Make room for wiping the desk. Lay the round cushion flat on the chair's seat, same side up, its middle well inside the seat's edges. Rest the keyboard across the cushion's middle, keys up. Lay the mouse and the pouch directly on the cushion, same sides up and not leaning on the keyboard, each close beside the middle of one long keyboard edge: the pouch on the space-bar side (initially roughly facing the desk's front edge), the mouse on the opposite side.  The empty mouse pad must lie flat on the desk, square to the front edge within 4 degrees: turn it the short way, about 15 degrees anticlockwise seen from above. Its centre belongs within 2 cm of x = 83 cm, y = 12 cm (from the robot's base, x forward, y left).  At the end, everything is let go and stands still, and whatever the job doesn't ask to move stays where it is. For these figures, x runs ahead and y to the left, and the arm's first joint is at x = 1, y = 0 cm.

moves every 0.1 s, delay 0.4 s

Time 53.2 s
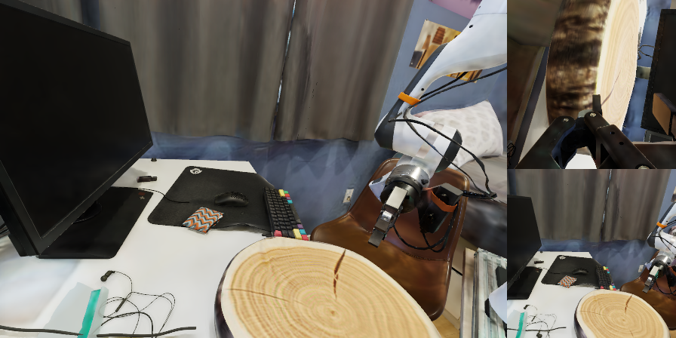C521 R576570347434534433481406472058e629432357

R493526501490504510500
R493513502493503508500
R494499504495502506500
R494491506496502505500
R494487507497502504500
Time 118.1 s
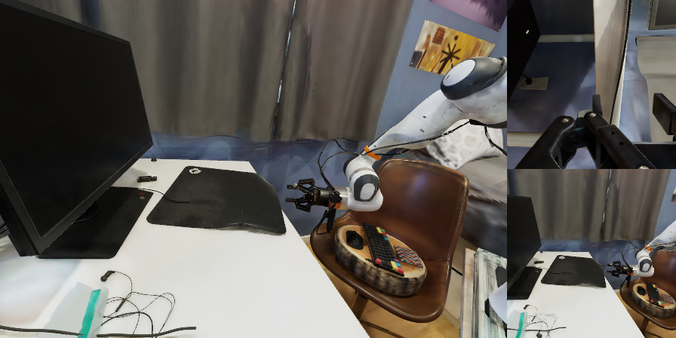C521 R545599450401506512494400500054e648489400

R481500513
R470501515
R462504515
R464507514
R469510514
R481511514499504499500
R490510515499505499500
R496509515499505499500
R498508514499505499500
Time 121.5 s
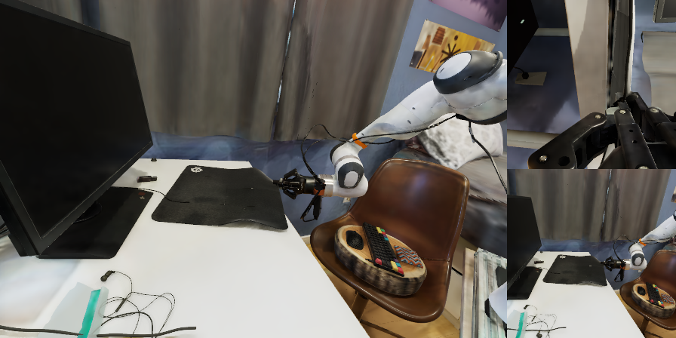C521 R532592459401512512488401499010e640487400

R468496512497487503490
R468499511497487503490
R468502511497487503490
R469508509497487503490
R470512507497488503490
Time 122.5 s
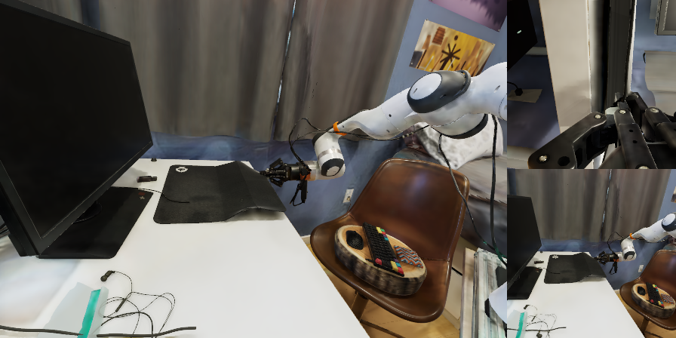C521 R518591472401515492486401496010e627500400

R494492492497494502490
R495493491497495501490
R496496492498496501490
R498499493
R500500496
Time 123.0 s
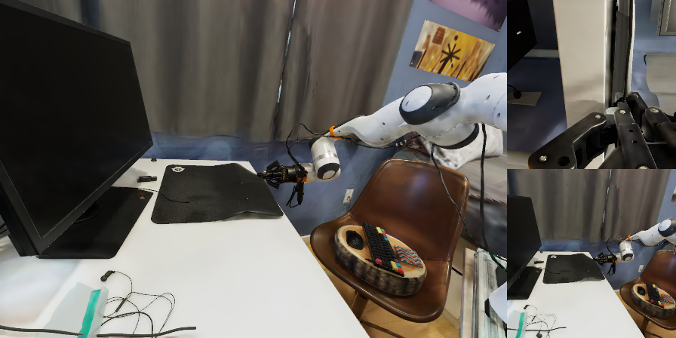C521 R515593473401513490487401496010e624507399

R501501498
hold
hold
hold
hold
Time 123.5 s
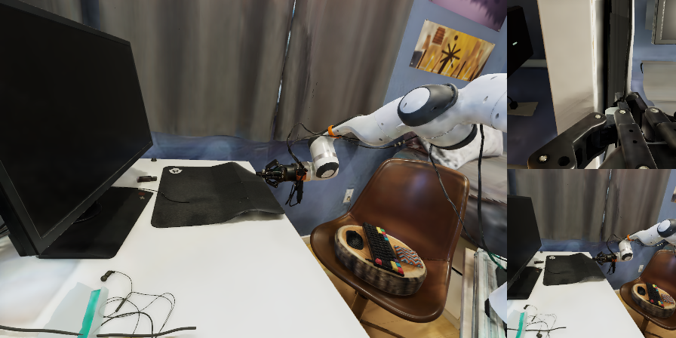C521 R514592471402512485488401498010e623508399

R501499501501500496514
R501499501501500492513
R501499501501501492513
R500499501501501493505
R510500502502501491500
R522502502502502489500
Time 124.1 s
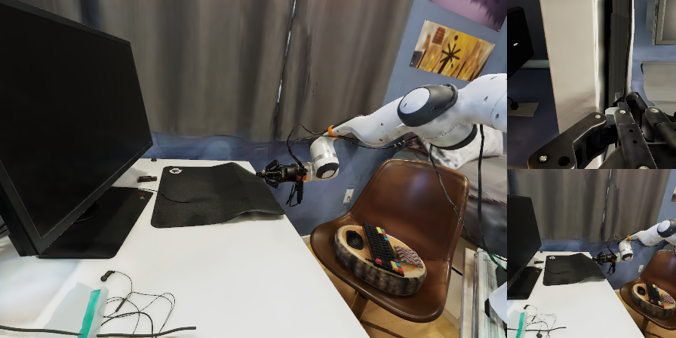C521 R514592471402512485488401498014e623507399

R536494504502502487540
R547485504501502486540
R556473504501502486540
R561465502501502486540
R547473497501502489540
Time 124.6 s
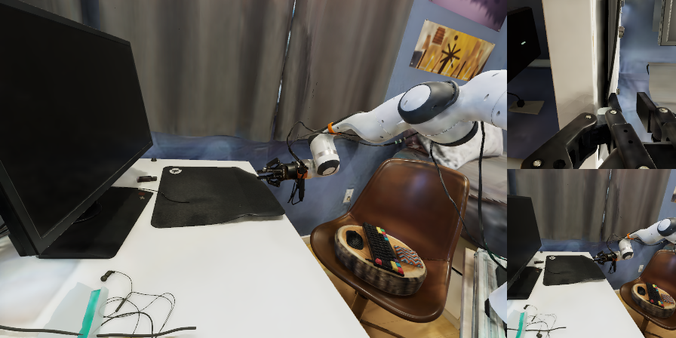C521 R516592472403517484483402496025e623504399

R530484491500501491536
R515495486499501494528
R506503485499500495519
R504505488500501496510
R504504491500501496500
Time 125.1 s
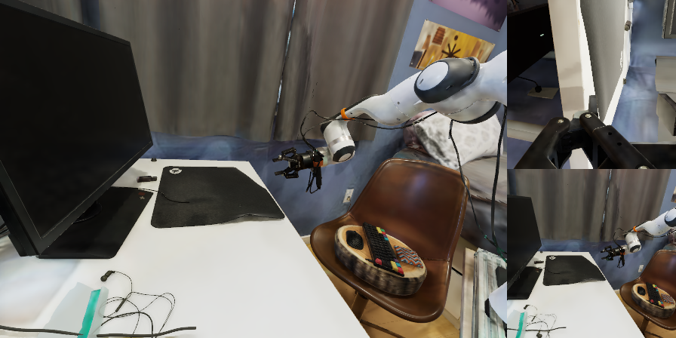C521 R533582478405528486473404494065e630490399

R504502493501501496500
R503501494
R502502494
R501502496
R501503498
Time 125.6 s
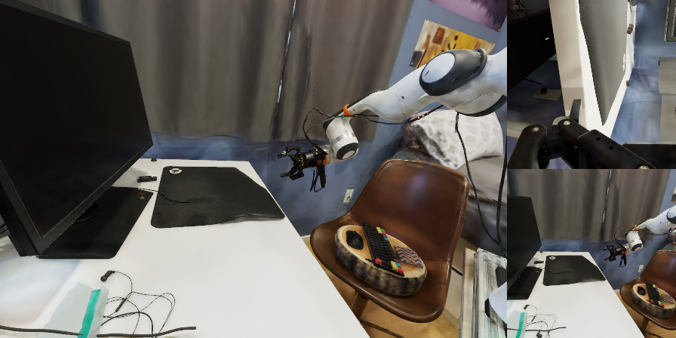C521 R535581475406530486470405495088e631485399

R500502500
R500501502
R499500503
R499500503
R498500502
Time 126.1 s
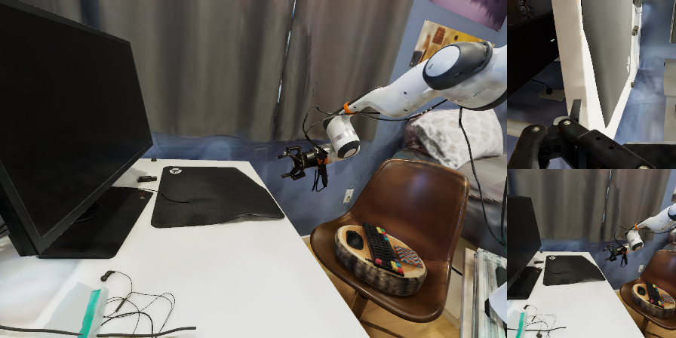C521 R535582473407533486467406495088e631482398

R498500502
R498500502
R498500502
R498500502
R498500502
R498500502
R498500502
R498500502
R498500502
R498500502
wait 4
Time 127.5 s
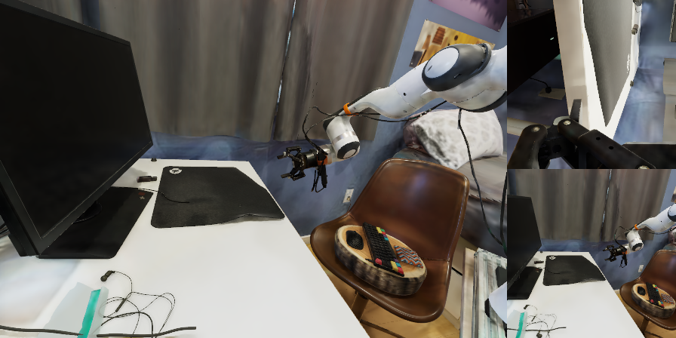C521 R535582474406533487468405495088e631483398

done
